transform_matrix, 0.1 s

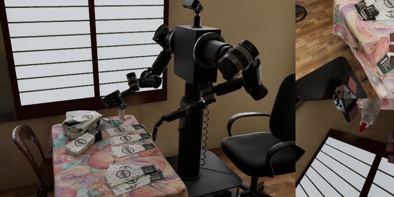R 407 -426 145, -27 -34 -90, 33 -91 25, 108, tips -34 87 165, 42 201 220, 38 228 196, 40 248 165. L 206 170 113, -3 -69 -72, -82 -40 42, 117, tips -33 -92 164, 55 -216 210, 50 -244 186, 47 -261 153. Camera 947 1677 957, -32 -88 -34, -94 34 0
right matrix: 0.904 0.334 -0.267 0.407 0.235 -0.909 -0.344 -0.426 -0.357 0.248 -0.900 0.145; gripper: 0.108; thumb: -0.034 0.087 0.165; index: 0.042 0.201 0.220; middle: 0.038 0.228 0.196; ring: 0.040 0.248 0.165
left matrix: 0.577 -0.816 -0.028 0.206 -0.599 -0.399 -0.694 0.170 0.555 0.417 -0.720 0.113; gripper: 0.117; thumb: -0.033 -0.092 0.164; index: 0.055 -0.216 0.210; middle: 0.050 -0.244 0.186; ring: 0.047 -0.261 0.153

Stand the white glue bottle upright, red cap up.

right matrix: 0.905 0.330 -0.268 0.409 0.229 -0.909 -0.347 -0.425 -0.358 0.253 -0.899 0.159; gripper: 0.110; index: 0.048 0.203 0.221; middle: 0.044 0.230 0.197; ring: 0.046 0.250 0.166
left matrix: 0.578 -0.815 -0.028 0.206 -0.597 -0.400 -0.695 0.170 0.556 0.418 -0.718 0.113; thumb: -0.033 -0.092 0.163; index: 0.054 -0.217 0.211; middle: 0.049 -0.244 0.186; ring: 0.046 -0.261 0.153
